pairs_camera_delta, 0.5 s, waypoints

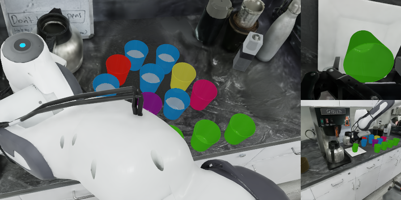R -291 39 839, -22 38 90, -91 24 -33, 88. Camera 854, 15 -53 -83

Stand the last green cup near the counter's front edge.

position x=+0 y=+0 z=+1 rotation rx=-0.3 ry=+0.1 rz=+0.1
